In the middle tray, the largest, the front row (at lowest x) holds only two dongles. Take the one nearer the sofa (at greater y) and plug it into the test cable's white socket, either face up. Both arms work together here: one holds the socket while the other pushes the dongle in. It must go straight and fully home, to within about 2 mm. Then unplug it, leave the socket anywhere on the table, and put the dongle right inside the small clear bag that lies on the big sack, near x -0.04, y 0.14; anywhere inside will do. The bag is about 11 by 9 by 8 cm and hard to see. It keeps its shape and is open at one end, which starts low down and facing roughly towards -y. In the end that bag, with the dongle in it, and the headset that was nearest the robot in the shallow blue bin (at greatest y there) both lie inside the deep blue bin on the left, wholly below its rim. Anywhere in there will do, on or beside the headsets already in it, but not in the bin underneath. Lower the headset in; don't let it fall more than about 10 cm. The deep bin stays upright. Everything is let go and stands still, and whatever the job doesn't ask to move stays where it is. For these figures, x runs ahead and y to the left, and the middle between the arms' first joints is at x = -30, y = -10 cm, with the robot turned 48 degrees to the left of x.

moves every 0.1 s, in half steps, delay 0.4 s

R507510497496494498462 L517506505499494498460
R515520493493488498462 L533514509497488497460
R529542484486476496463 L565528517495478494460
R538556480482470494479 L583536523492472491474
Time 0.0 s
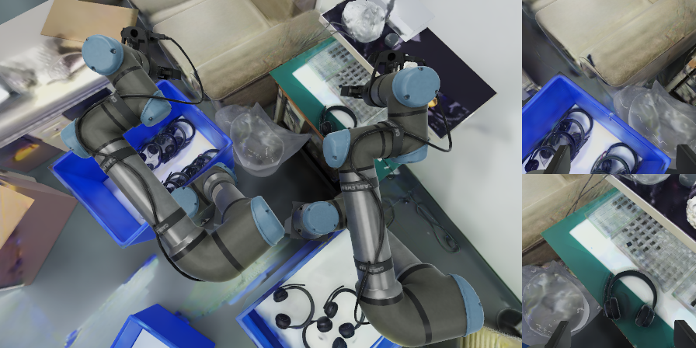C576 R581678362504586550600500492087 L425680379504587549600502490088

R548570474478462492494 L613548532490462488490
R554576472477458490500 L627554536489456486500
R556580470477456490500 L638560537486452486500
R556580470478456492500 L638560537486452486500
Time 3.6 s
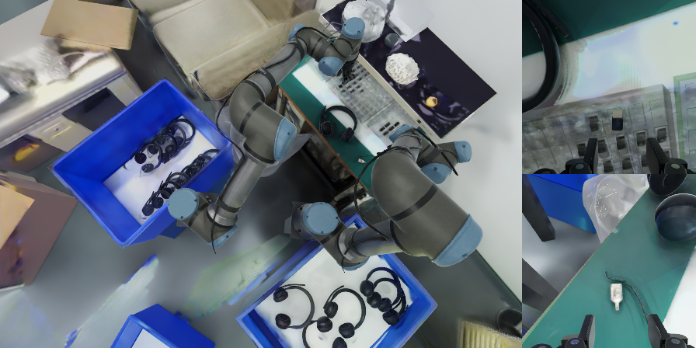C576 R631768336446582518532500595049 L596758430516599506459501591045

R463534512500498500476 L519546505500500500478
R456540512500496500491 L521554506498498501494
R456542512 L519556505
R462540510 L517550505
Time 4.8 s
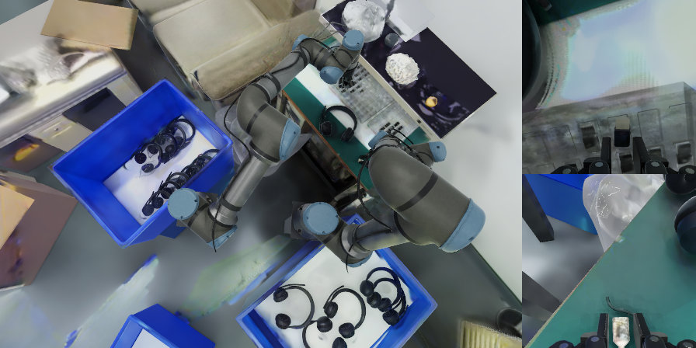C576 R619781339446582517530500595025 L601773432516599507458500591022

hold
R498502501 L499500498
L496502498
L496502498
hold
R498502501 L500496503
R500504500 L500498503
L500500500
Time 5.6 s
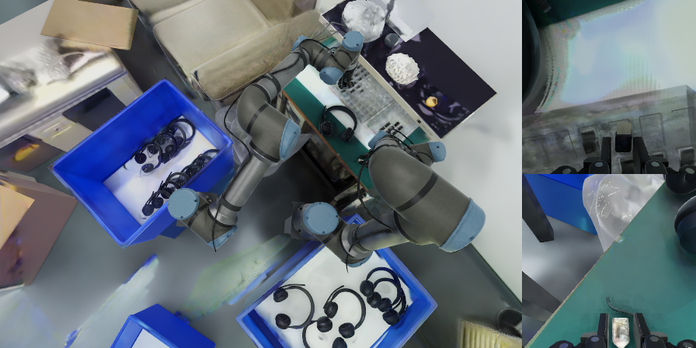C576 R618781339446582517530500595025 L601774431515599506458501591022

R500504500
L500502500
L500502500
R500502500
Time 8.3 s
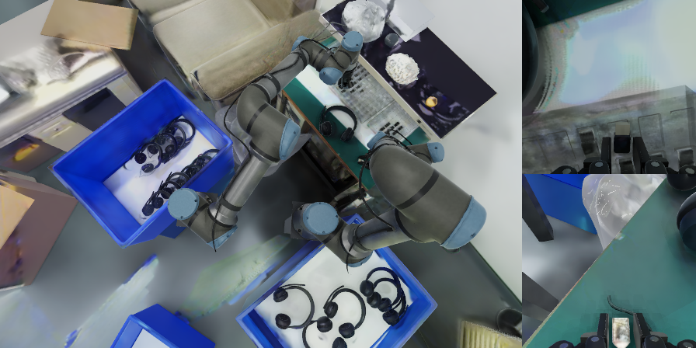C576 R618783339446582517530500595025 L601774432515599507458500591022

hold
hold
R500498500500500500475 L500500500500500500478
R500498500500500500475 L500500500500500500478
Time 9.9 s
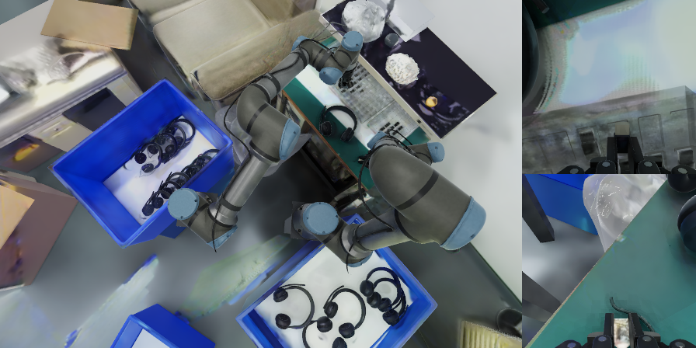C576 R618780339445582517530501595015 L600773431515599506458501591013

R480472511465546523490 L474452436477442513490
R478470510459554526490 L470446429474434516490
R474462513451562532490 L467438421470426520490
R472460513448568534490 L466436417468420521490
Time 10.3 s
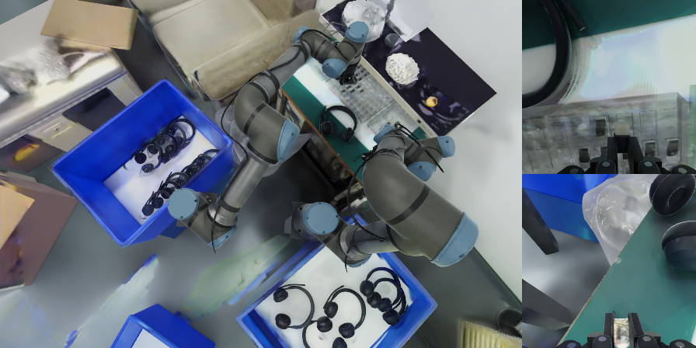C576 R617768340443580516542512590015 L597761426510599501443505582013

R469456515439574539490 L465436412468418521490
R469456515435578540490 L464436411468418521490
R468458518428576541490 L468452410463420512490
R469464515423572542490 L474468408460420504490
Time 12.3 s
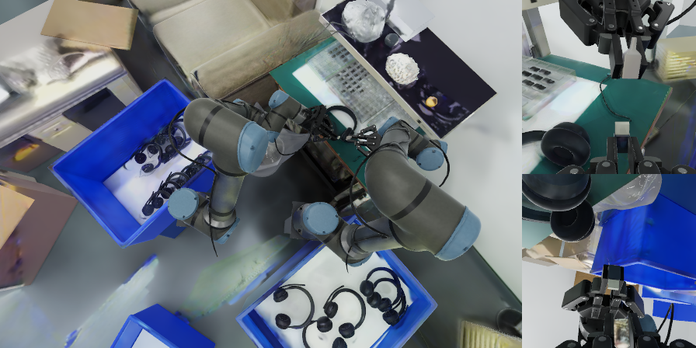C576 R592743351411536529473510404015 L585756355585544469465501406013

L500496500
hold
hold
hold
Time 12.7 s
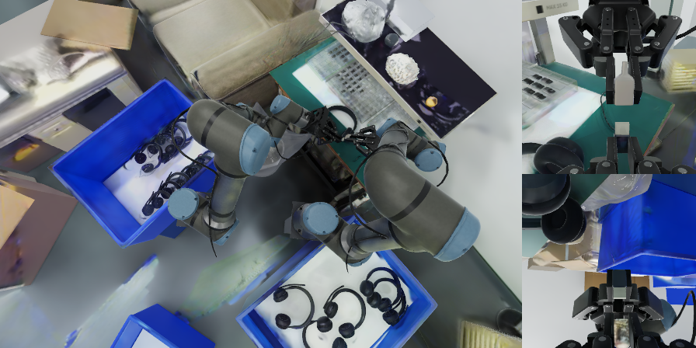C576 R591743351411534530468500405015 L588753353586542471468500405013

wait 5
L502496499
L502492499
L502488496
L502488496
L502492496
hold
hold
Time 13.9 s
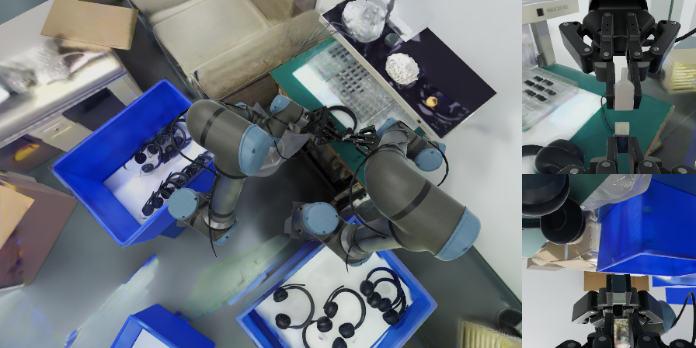C576 R591743352411534530468500405015 L588752353586542471468500405013

hold
hold
hold
hold
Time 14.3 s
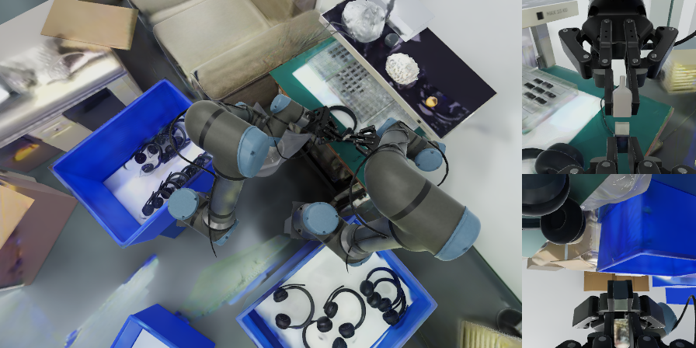C576 R591743352411534530468500405015 L588751352586542471468500405013

hold
L501498502
L503496500
L503492500
L503492500
L501492502
L503494500
L503492500
L503492500
L501492502
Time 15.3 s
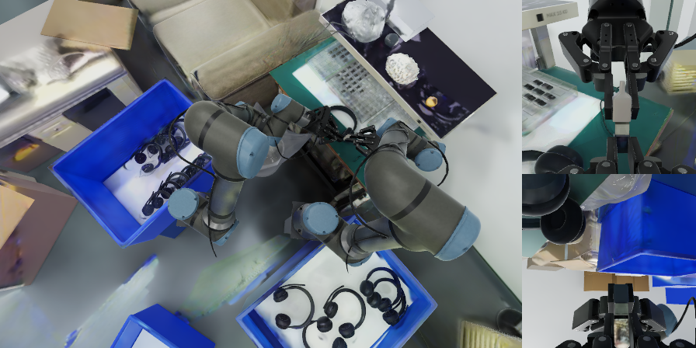C576 R591743352411534530468500405015 L588750352586542471468500405013

L502492499
L503490500
L503488500
L504488499
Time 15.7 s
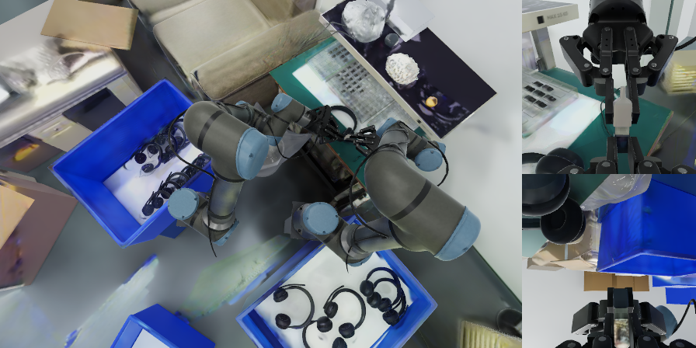C576 R591743352411534530468500405015 L588749352586543471468500405013

L503486497
L503488497
L502492499
L502496499
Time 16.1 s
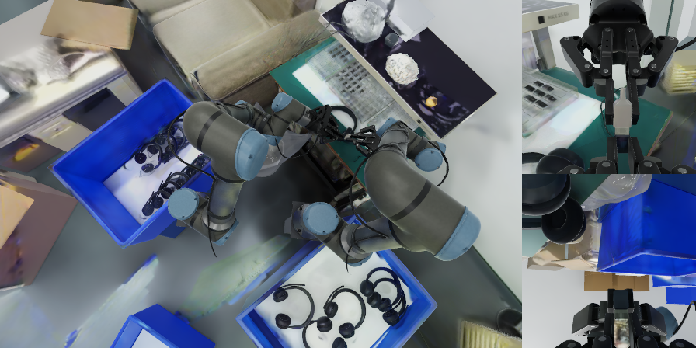C576 R591743352411534530468500405015 L589748352586543471468499405013

L502496499
L502496499
L502496499
L502496499
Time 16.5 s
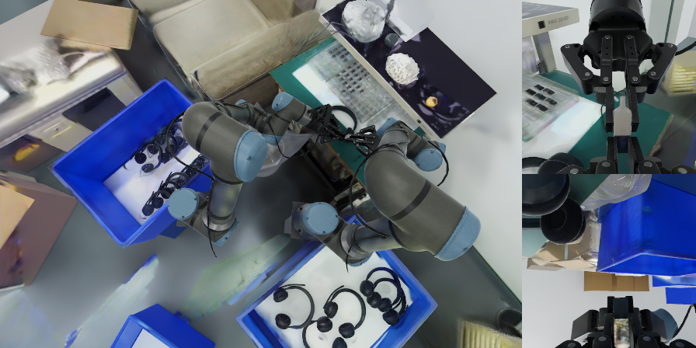C576 R591743352411534530468500405015 L589746352586543471468500405013

L502496499
L502496499
L502496499
L502496499
L502496499
L502496499
L502496499
L500502500
L498508501
L498512501
L496516501
L496520501
L496522501
L494524502
L494522502
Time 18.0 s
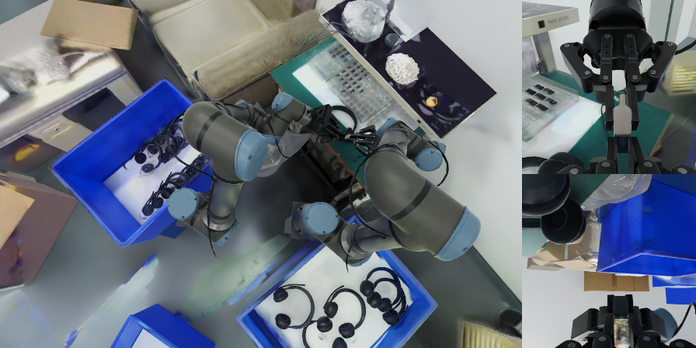C576 R591743352411534530468500405015 L589748352586542471468500405013

L479514509502502506490
L466504515506506511490
R503504497496502495490 L433492529509512521490
R508506494494502489490 L412486535513516528490
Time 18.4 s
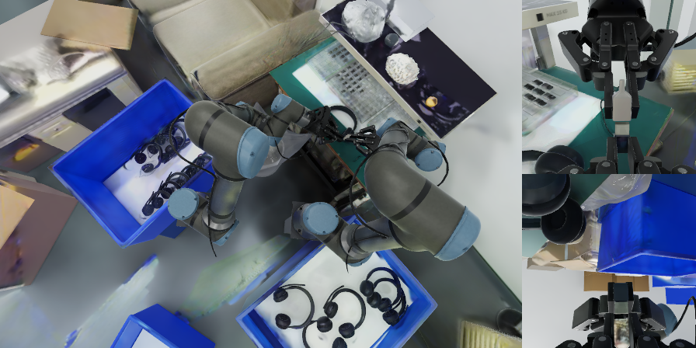C576 R591743352411534530468500405015 L588751352586542471468500405013

R517514486490504478490 L381476550519522536490
R523516484486504470490 L365472558523528541490
R532526479480506460490 L354460567527536537490
R537528475478508454490 L355456569529540533490
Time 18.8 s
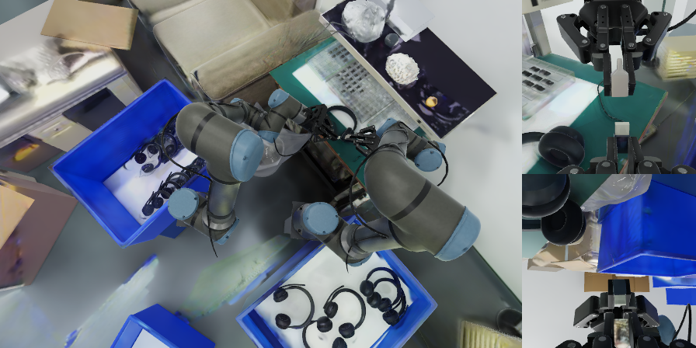C576 R592744351412537530467499405015 L578751356578553468462500408013

R544536469473510445490 L358448569530546524490
R549538465472510440490 L359446571532548523490
R553540464470510437490 L359444571530550522490
R553538464471510436490 L359444571530550522490
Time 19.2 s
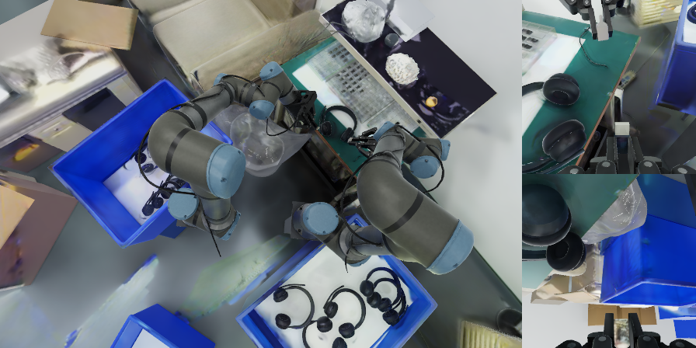C576 R597748348424559527464497407015 L553745367556575464444503418013

R553538464468510436490 L359444571529550520490
R553538464468510436490 L359444571532550520490
R553536464470510437490 L354454567533548512490
R552534466472510437490 L350464563534546504490
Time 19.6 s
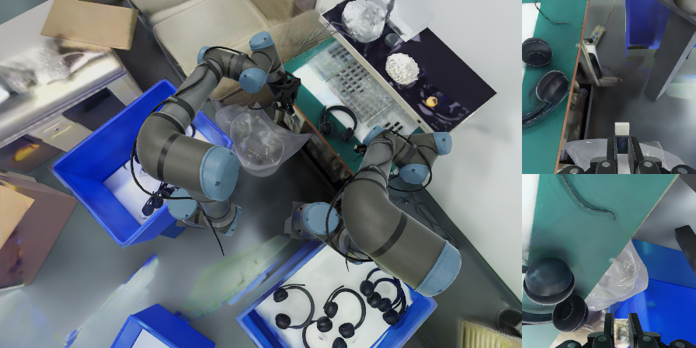C576 R606755341453587518457495410015 L528735379533588466421507440013

R547532469476508445490 L354492546532540476490
R541532474477508452490 L362514530530536458490
R530540480481506464490 L384546506523528433490
R522550482483504470490 L403560494518520424490
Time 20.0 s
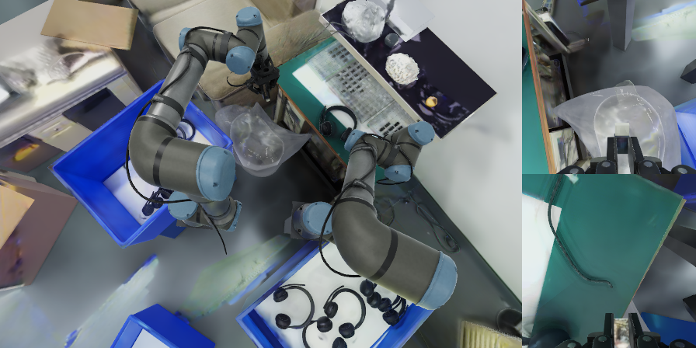C576 R615762335492600501450497414015 L501727391517596477406509468013

R514558486487502477490 L416570486514514416490
R513560487489502480490 L418568484513514417490
R509556492493502485490 L426562485511514424490
R507552492493502488490 L432556486510512433490
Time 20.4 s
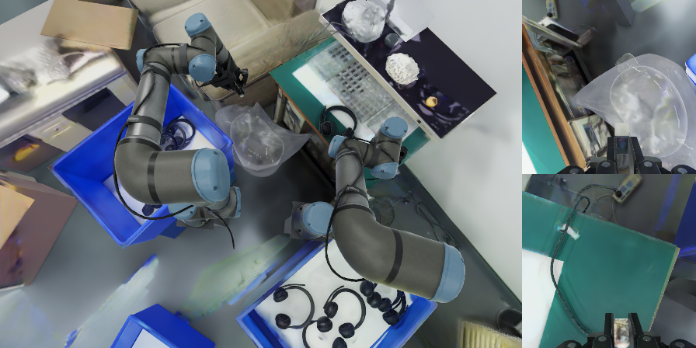C576 R621769331517598488446499416015 L480732394546588486411545490013

R505530496495502494490 L444546489507508445490
R503512497 L451540491506508454490
R501498502502500499524 L468528495505506468490
R500498503502500499524 L475520497504504476490
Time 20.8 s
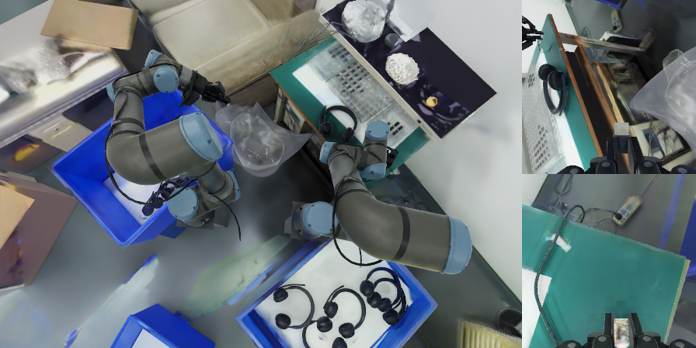C576 R623780329527595482445500417015 L466743391581558486442581501013

R500498503502500499524 L487510500503500487490
R501498502500500500516 L493506501501500494490
hold
hold
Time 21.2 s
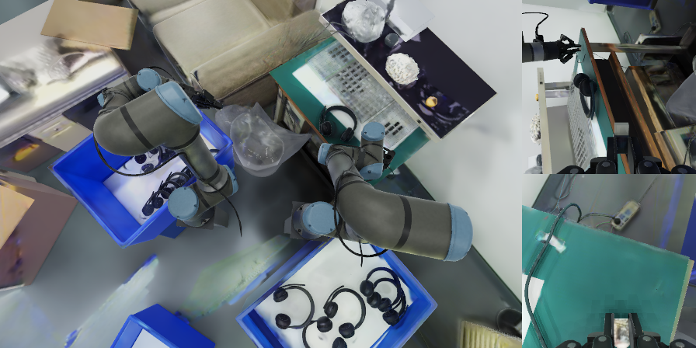C576 R623781328528594481445500417023 L459749389591538484463593506013

hold
hold
R494482502500500500510
R491464505500500500510
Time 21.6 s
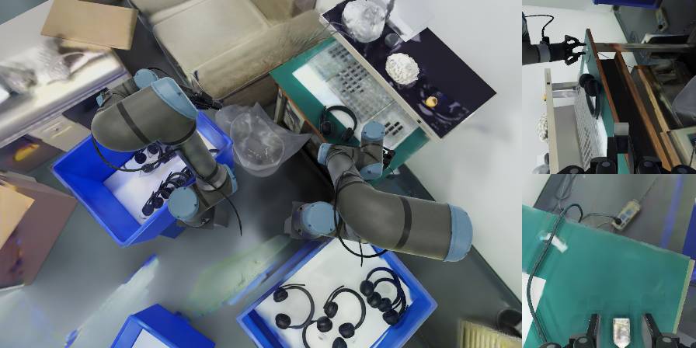C576 R623781328528594481445500417039 L458750389592536484465593506013

R474432513501502502510
R460416517
R419422527508506507538
R388442534512508511538
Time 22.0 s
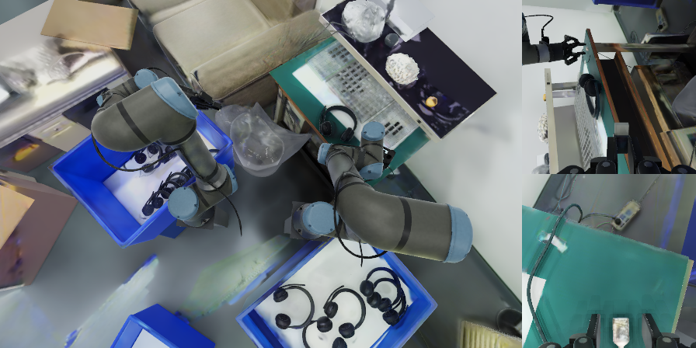C576 R623778329528594481445500417048 L458750389592536484465593506013

R359474539517514517537
R351490541516514520525
R345504538516516520512
R344504539516514520500
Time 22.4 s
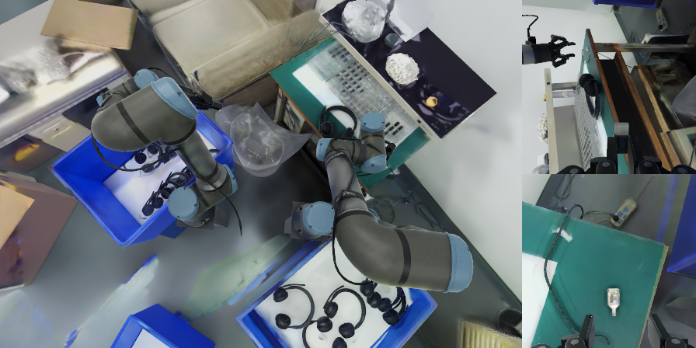C576 R610766333524596484442501419062 L458750389592536484465593506013

R345508538516516520500
R347512539516516520500
R351532539515516519500
R353548537517514517500
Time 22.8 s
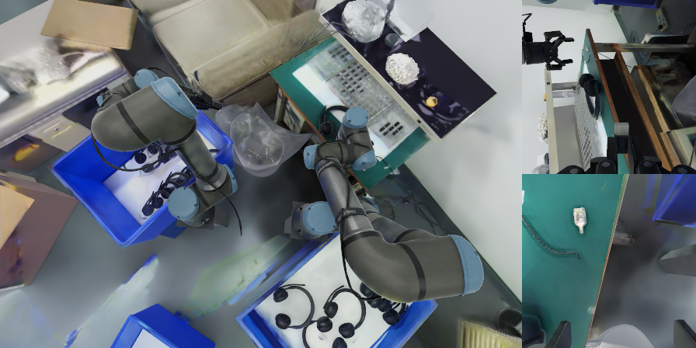C576 R583764340511599492434502425087 L458750389592536484465593506013

R367578533514512514500
R377592533513512513500
R399616528508510509500
R411626526508508509500
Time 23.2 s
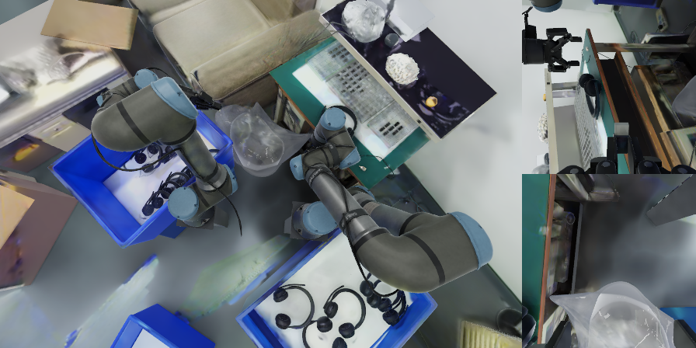C576 R556769348499600503427501431087 L458750389592536484465593506013

R427640521507506505500
R434644520507506505500
R440646518505506503500
R440644518504504505500
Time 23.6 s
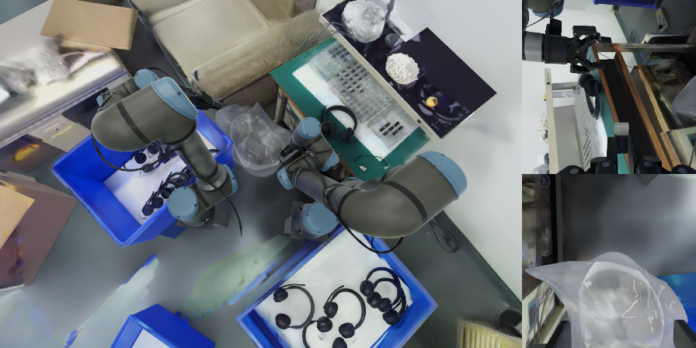C576 R535787354492599510423500436087 L458750389592536484465593506013

R443628518504504502500
R450614515504504502500
R465582511
R475564507501502502500
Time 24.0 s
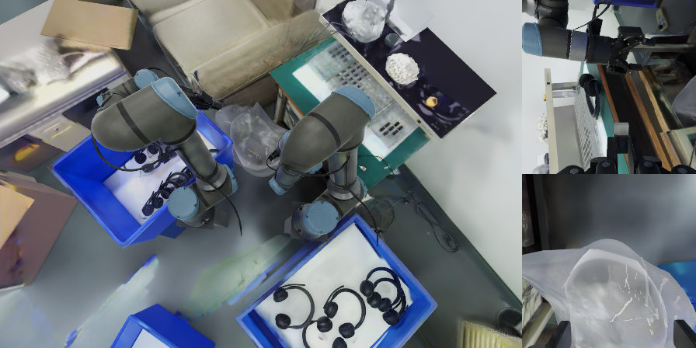C576 R523813358489598515421500439087 L458750389592536484465593506013

R488530504
R496516501
hold
hold
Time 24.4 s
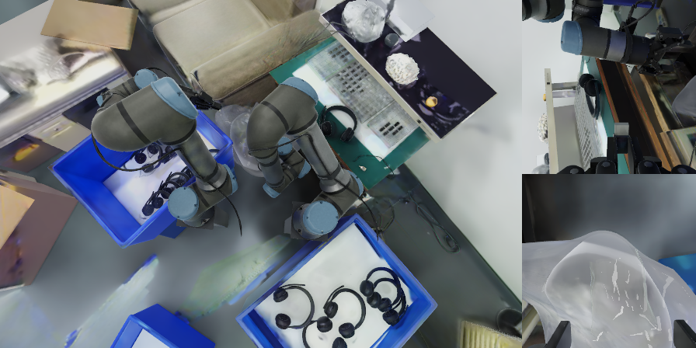C576 R516829360488598517420500441087 L458750389592536484465593506013

R505516496
R509530492
R512552490
R514560491
R507564497
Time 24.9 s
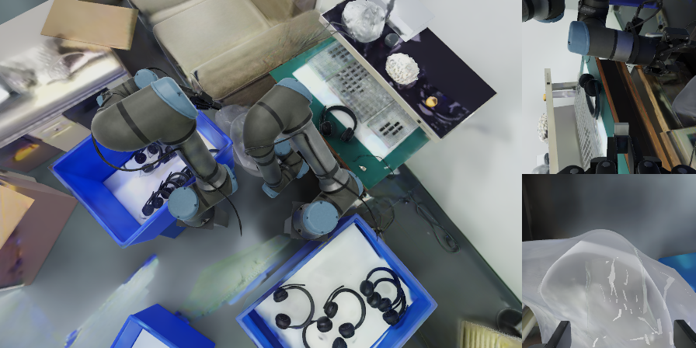C576 R515831360488598517419500441087 L458750389592536484465593506013

R503560503
R495558507
R496558508
R495552507
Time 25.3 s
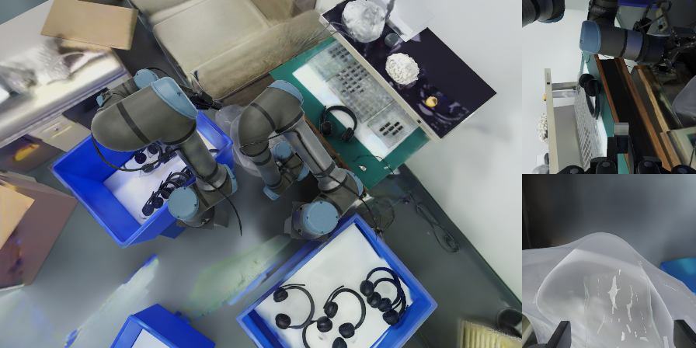C576 R517841359488598517419500441087 L458750389592536484465593506013

R495546507
R497528503
R498514501
R502502499
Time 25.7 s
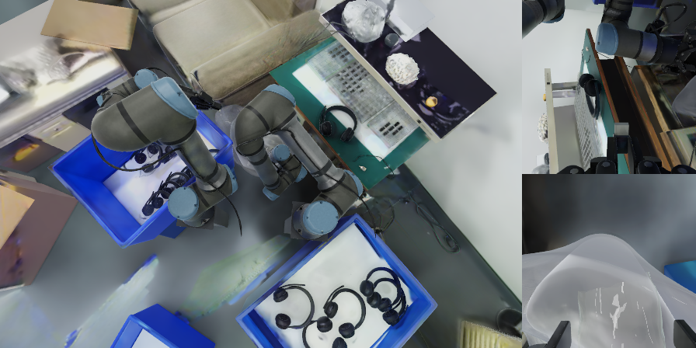C576 R516851361488598517419500441087 L458750389592536484465593506013

hold
hold
hold
R502500499500500500460
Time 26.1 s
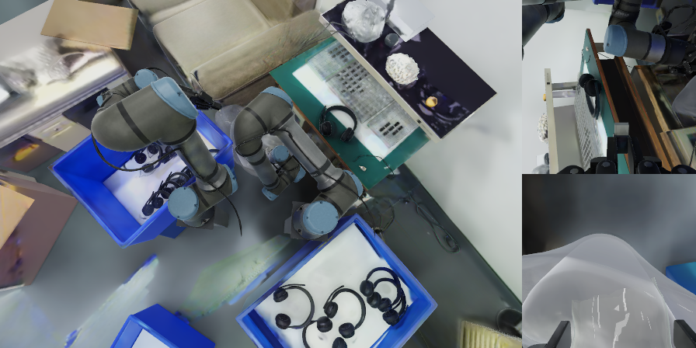C576 R516855361488598517419500441087 L458750389592536484465593506013

R500500500500500500460
R500498500500500500460
R502500499500500500460
R502480499500500500460
R503462497500500500460
R505426493
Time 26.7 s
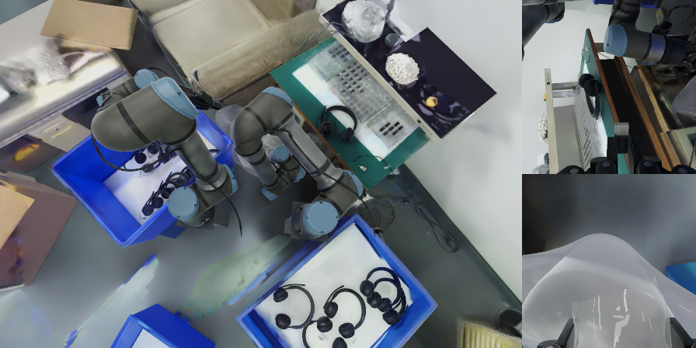C576 R516855361488598517419500441076 L458750389592536484465593506013

R505406493
R502392496496516501490
R497396500491530502490
R494410505484552503490
